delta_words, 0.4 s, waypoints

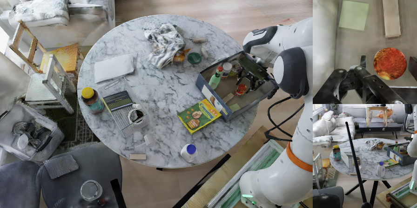R 462 916 563, -24 93 -29, -54 12 83, 65. Camera 971, 0 89 45, 100 0 0

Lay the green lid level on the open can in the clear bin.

R left 6 up 105 away 7 cw 1 tipright 1 open 1
